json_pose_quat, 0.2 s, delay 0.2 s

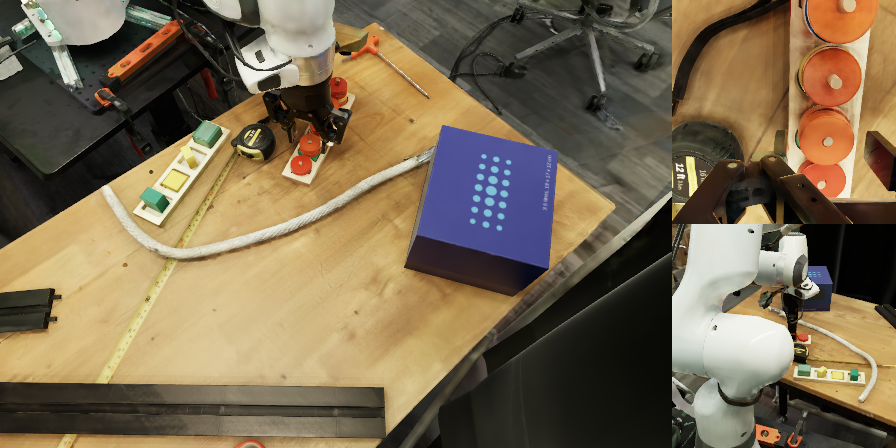R 542 64 38, 0 0 -100, 95 32 0, 51. Camera 878 -259 644, -29 34 -89, 76 65 0
{"arm": {"position": [0.542, 0.064, 0.038], "rotation": [0.001, -0.585, -0.811, 0.002], "gripper": 0.051}}

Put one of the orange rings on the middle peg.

{"arm": {"position": [0.542, 0.065, 0.038], "gripper": 0.008}}
